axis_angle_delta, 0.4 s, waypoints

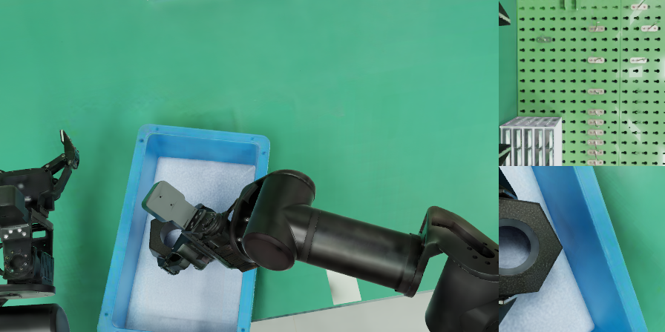R 466 132 53, 34 44 -83, 79 -62 -1, 86. L 605 325 263, 100 -2 9, -2 -100 0, 105. Camera 136 54 1089, 40 -6 -92, -15 -99 0

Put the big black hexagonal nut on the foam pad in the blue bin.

right position: 0.1 0.2 -1.2; rotation: -0.90 -0.40 0.18 0.3; gripper: 4.5
left position: 0.0 0.0 0.0
